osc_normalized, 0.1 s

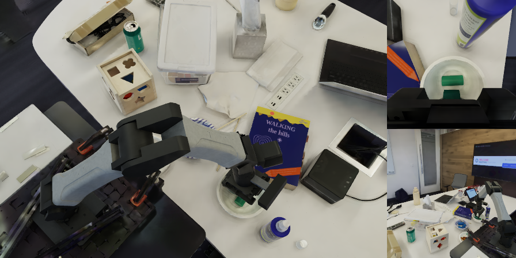R 362 -279 66, 1 -29 -96, -100 0 -2, 36. Camera 86 -343 932, 34 29 -89, 65 -76 0

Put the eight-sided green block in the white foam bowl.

[-0.001, -0.002, -0.002, 0.000, 0.000, 0.000, -0.45]
